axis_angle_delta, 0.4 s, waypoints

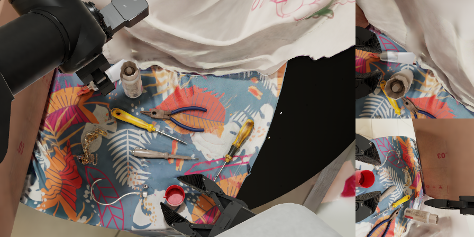R 269 31 66, 65 63 -42, 70 -72 0, 49. L 510 125 73, 4 -7 -100, -91 -42 -1, 34. Camera 150 47 1088, 24 -5 -97, -21 -98 0

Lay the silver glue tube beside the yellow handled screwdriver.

right position: 0.0 0.0 0.0; rotation: -0.69 0.72 0.08 0.1; gripper: 5.0
left position: 0.8 0.2 -0.6; rotation: 0.41 0.25 -0.88 3.0; gripper: 3.3
